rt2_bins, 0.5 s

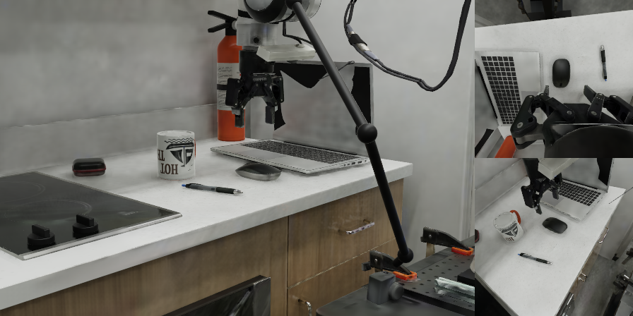R 549 80 114, 1 1 -100, 5 100 1, 83. Camera -412 1067 316, 70 -68 -20, -70 -72 0

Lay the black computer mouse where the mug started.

0 128 128 130 128 128 128 1
